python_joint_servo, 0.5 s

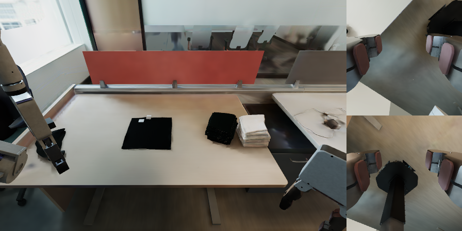R joints 152 -52 58 105 -101 132 100, 294 -438 177, -5 4 -100, -75 -66 1, 101. L joints -150 -74 114 -107 -69 149 -22, 442 441 284, -6 0 -100, -67 -74 4, 102. Torso joints 290. Base. Camera 56 2 796, 79 0 -61, 1 -100 0
right.servo_j([2.651, -0.903, 1.017, 1.833, -1.755, 2.305, 1.738])
right.gripper.move(0.101)
left.servo_j([-2.612, -1.283, 1.984, -1.866, -1.208, 2.602, -0.379])
left.gripper.move(0.102)
torso.move(0.290)
base.move(0.000, 0.000, 0.000)

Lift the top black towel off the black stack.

base.move(0.024, -0.002, -0.001)
